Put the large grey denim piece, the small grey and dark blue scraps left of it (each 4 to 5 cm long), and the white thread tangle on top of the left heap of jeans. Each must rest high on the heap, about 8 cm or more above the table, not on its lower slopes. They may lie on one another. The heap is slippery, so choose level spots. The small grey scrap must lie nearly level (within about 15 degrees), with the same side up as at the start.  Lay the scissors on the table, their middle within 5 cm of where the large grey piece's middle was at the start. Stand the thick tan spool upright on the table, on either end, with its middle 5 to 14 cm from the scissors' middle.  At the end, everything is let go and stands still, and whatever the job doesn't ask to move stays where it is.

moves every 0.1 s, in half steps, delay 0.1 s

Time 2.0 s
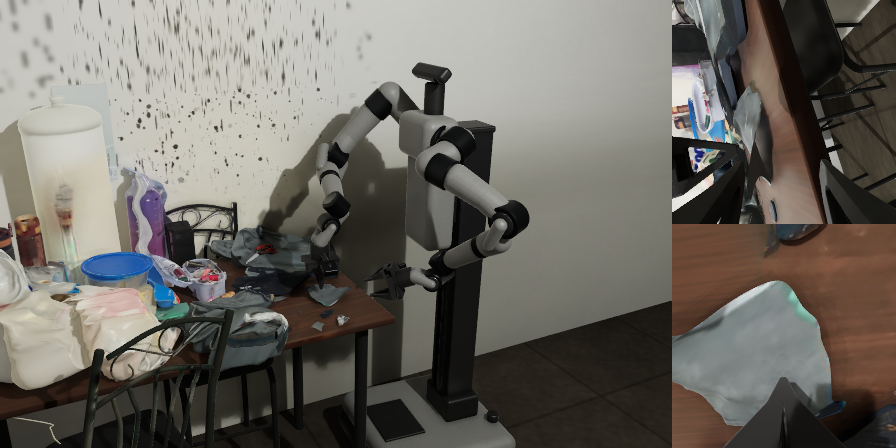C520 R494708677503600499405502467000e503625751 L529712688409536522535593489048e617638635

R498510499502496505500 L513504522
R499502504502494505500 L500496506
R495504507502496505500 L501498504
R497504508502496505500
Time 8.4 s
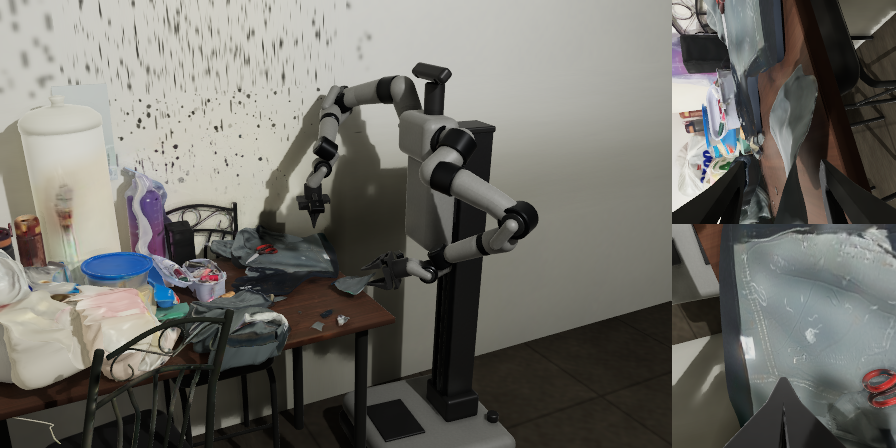C520 R487679732502600500401502483000e510588798 L526705693409534525533594493048e623640639

R490490492 L494498487
R493492491 L495498490
R491492490 L498498495
R491492490
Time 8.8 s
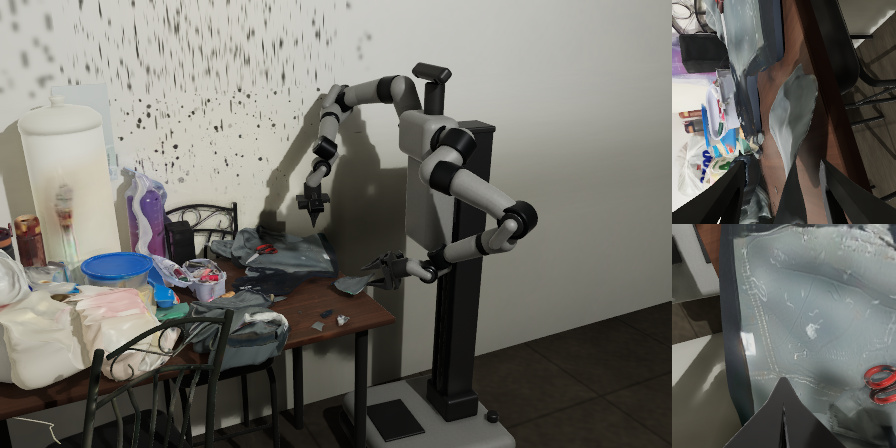C520 R487679733502600501401502484000e510587798 L526705692409534524533594492048e622639638

R492494493
R495496496
R497498497
R497498497
R497498497
hold
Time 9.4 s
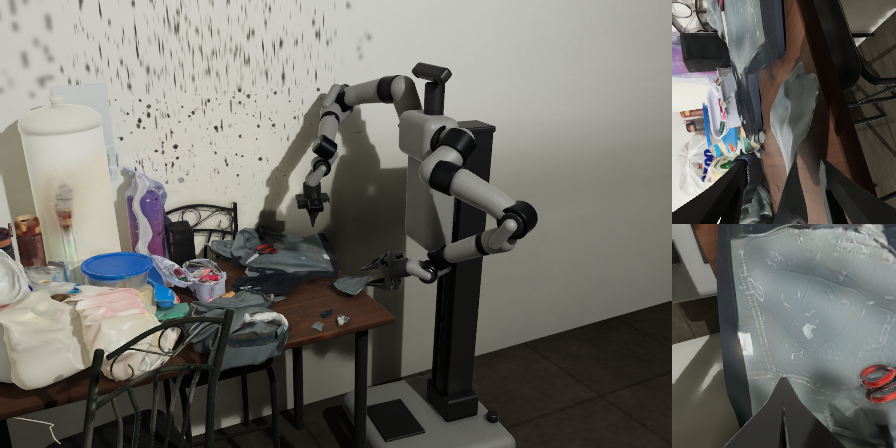C520 R486679732501600500401501483000e510587798 L526704692409533524532594492048e622639638

hold
L500500500500500500495
L500500500500500500495
L500500500500500500490
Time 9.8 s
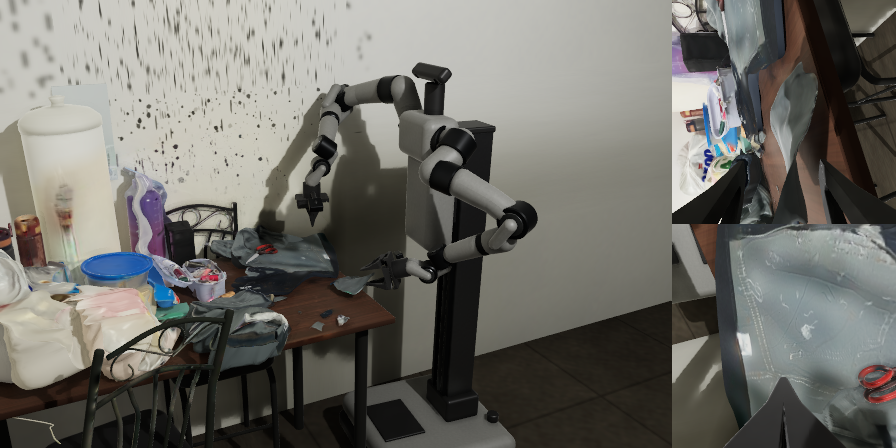C520 R486678732501600500401501483000e510587798 L526704692409533524532594492045e622639638

L500500500500500500490
L500500500500500500490
L500500500500500500490
L500500500500500500490
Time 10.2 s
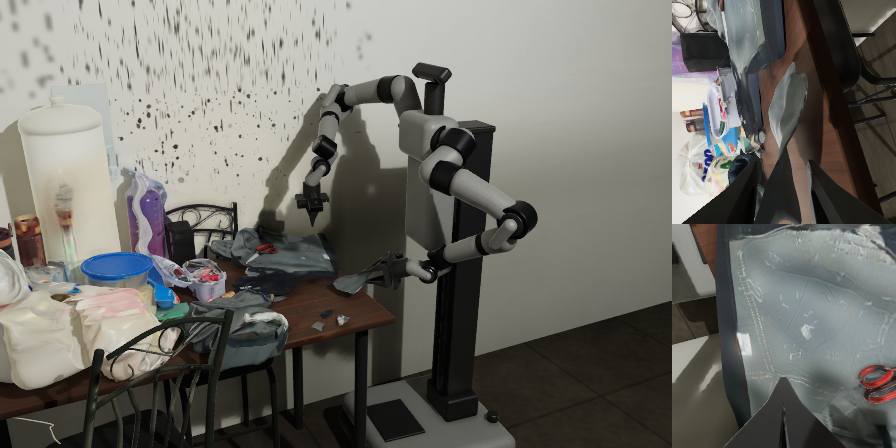C520 R486678732501600500401501483000e510587798 L526704692409533524532594492029e622639638

L500500500500500500490
L500500500500500500490
L500500500500500500491
L500500500500500500493
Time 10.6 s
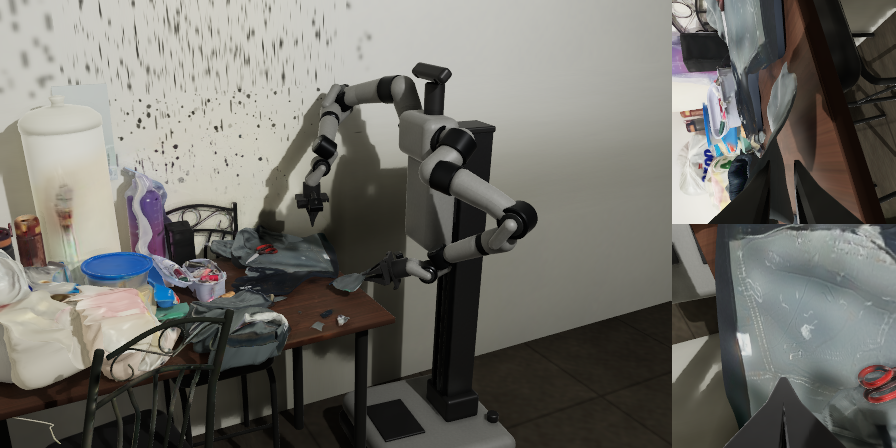C520 R486678732501600500401501483000e510587798 L526704692409533524532594492013e622639638

L500500500500500500495
L500500500500500500495
L500500500500500500495
L500500500500500500495
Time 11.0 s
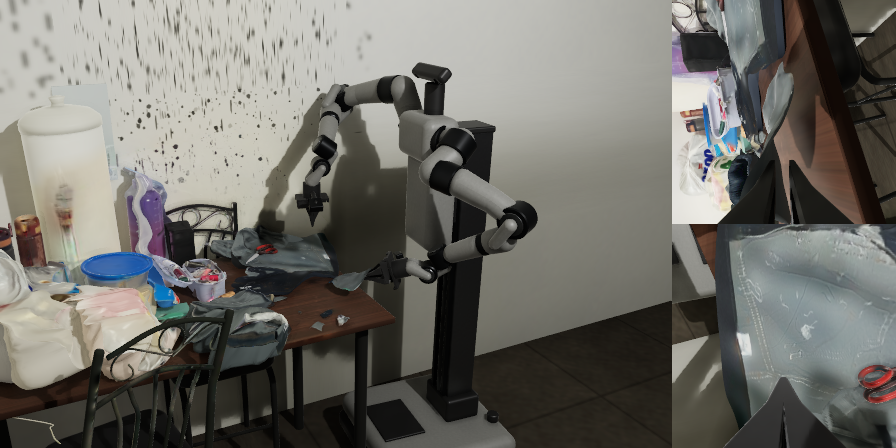C520 R486678732501600500401501483000e510587798 L526704692409533524532594492009e622639638

L500500500500500500505
hold
hold
hold
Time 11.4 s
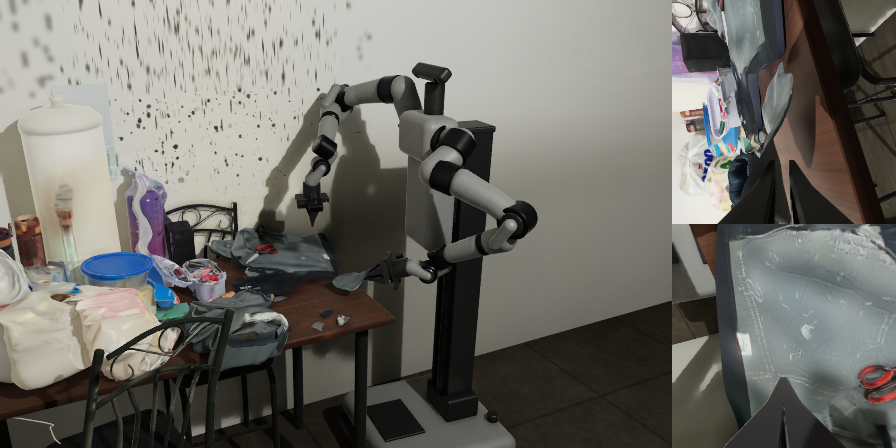C520 R486678732501600500401501483000e510587798 L526704692409533524532594492009e622639637

L491472490
L482442481
L466398471
L462382463
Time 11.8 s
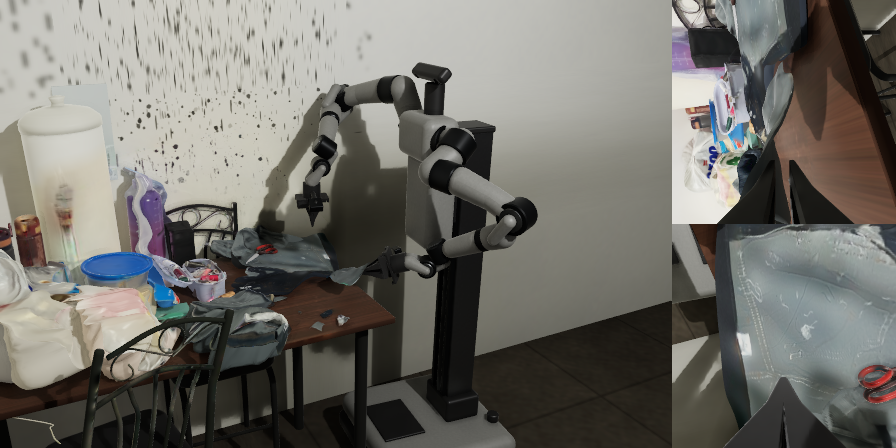C520 R486678732501600500401501483000e510587798 L523696689409533524532594492009e619633633

L449386447
L429386425495498502500e420358452
L401410396492492505500e443392471
L394442387495490502500e460432481
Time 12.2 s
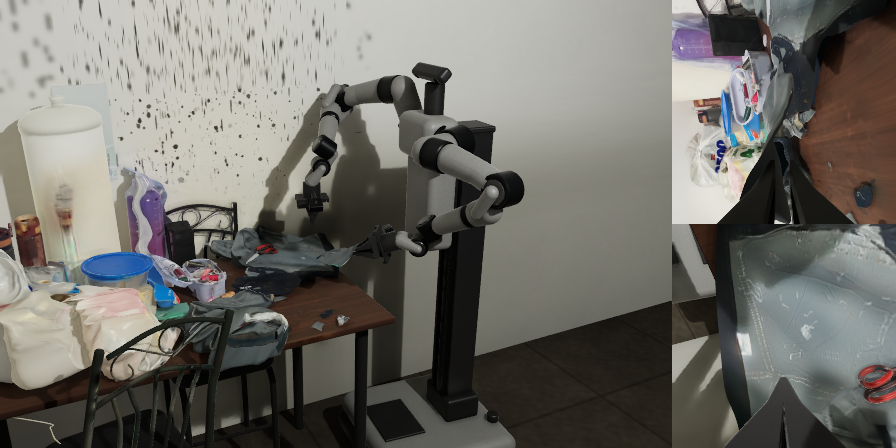C520 R486678732501600500401501483000e510587798 L514678680409535523535594495009e606613622

L394470387495490502500
L404486400498490499500
L410498408501488496500
L409494412503490499500
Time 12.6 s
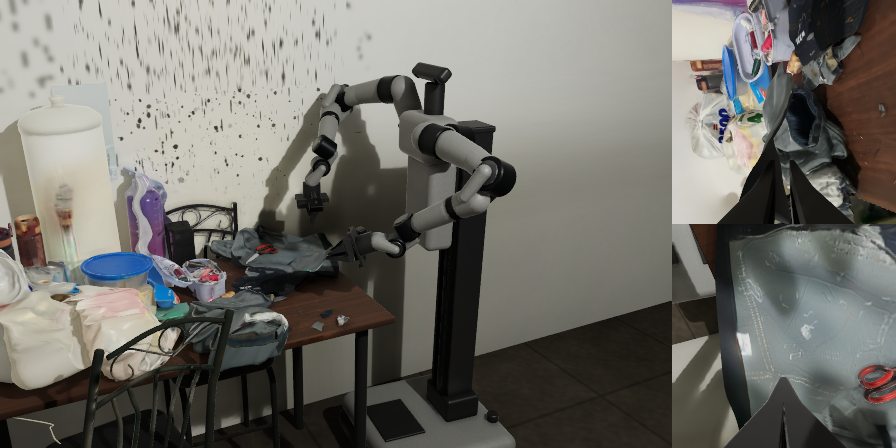C520 R486678732501600500401501483000e510587798 L495673655408536513536593494009e600606620

L405492408503490499500
L404496406501490498500
L401496409501490498500
L398496412503490499500
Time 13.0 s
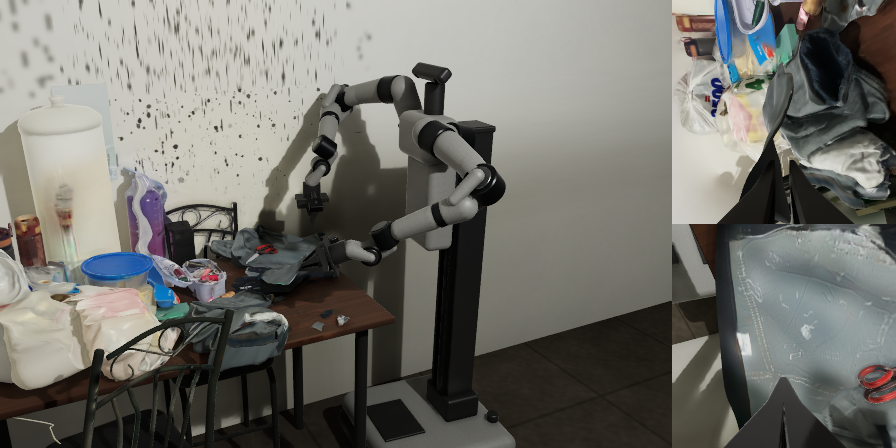C520 R486678732501600500401501483000e510587798 L476673634407538504537593497009e593612620

L386508444503494499500
L375520476502498501500
L392532512
L413534522506502502500
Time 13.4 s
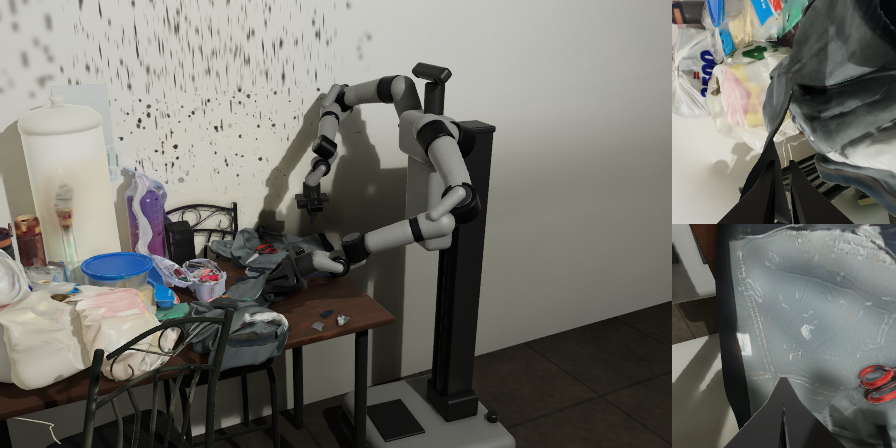C520 R486678732501600500401501483000e510587798 L455676620408538498538592499009e581624623

L454526522
L481516510
L497506508
L499504504
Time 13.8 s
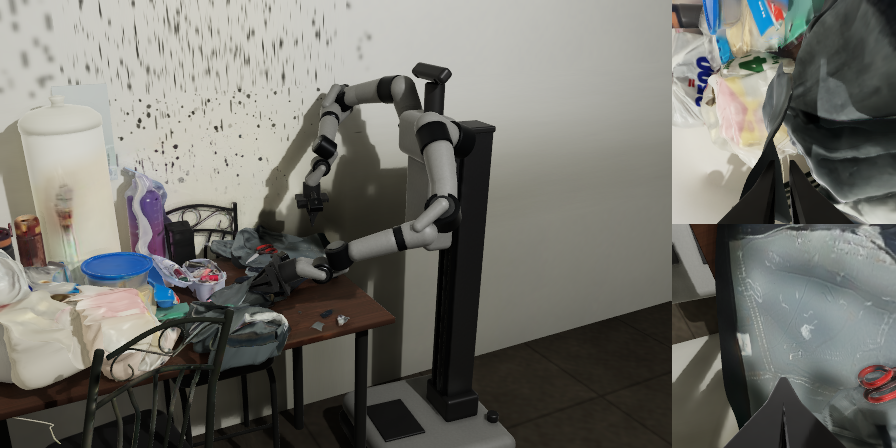C520 R486678732501600500401501483000e510587798 L447681622407538499538593501009e572631628

L498500506
L498500506
L500500506
L500500506
L499500504
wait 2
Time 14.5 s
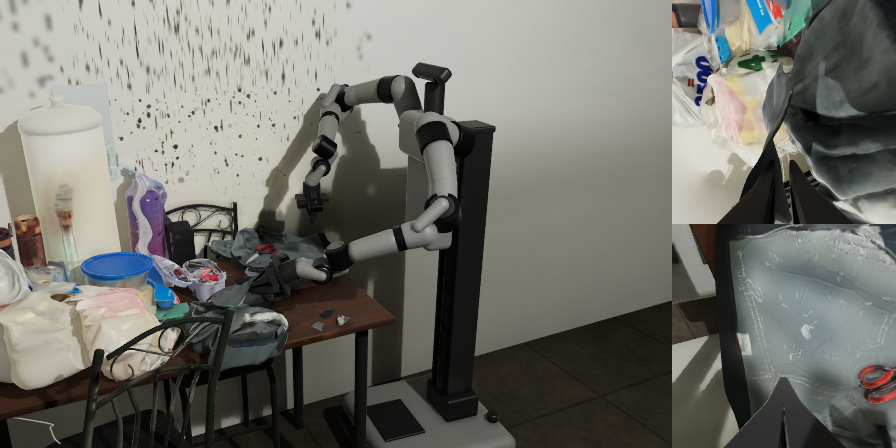C520 R486678732501600500401501483000e510587798 L447680622407538499538593501009e572631628

hold
hold
L496504501500502489540
L493508502499502478540
L487512500499500468535
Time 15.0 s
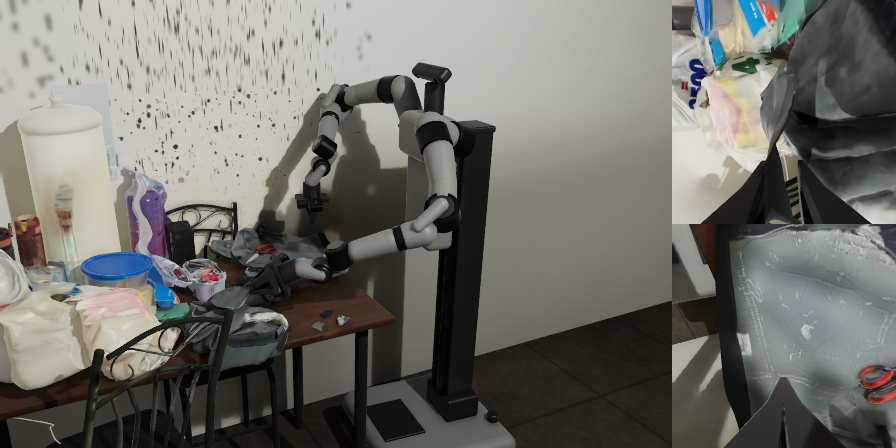C520 R486678732501600500401501483000e510587798 L447682622409542500542591500029e571630628

L482512502499500461514
L489520502500500458505
L491518501500500458500
L508514501500500466500
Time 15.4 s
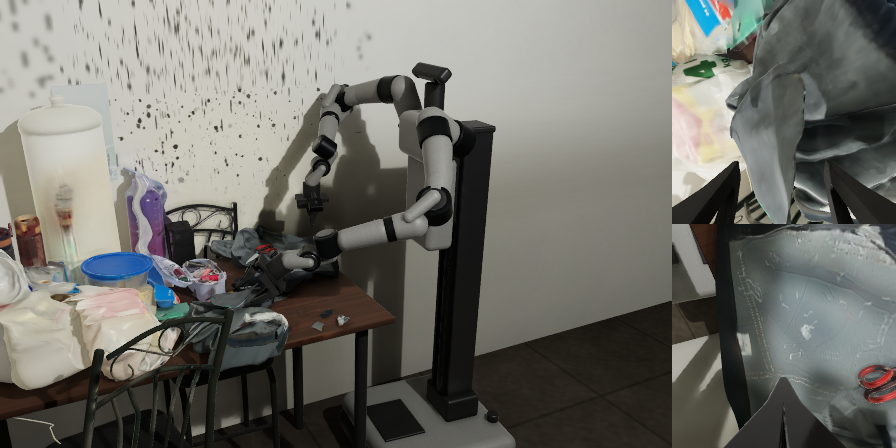C520 R486678732501600500401501483000e510587798 L445685622424565500565576500053e566626628

L521512506501500473500
L534510506500500481500
L541510493499498485500
L534506489499498491500
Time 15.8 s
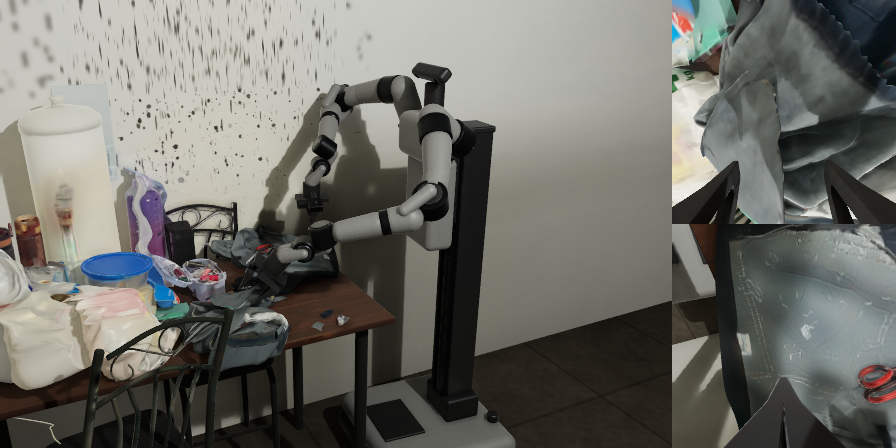C520 R486678732501600500401501483000e510587798 L448687625436577502577564499054e565623628

L522504493
L528476506499500496500
L540450512500500494500
L585460518494512470500
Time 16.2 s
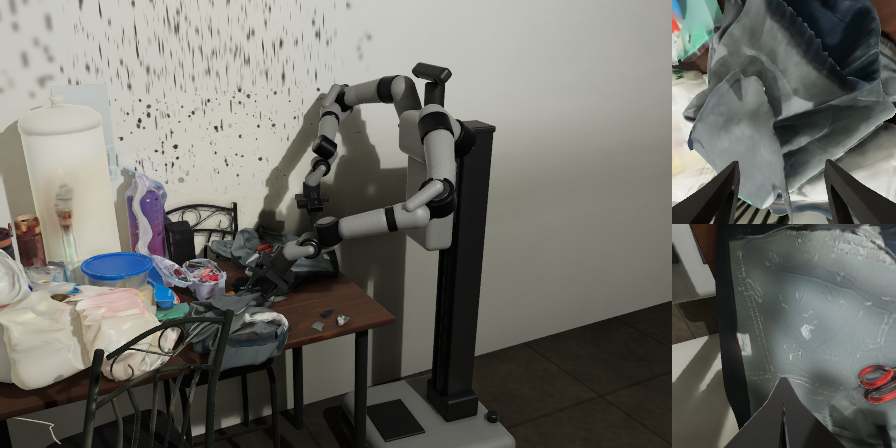C520 R486678732501600500401501483000e510587798 L453684626439579502579561499054e569618625

L625486518489522449500
L647512523486528438500
L644514526488530440500
L617554523489526447500
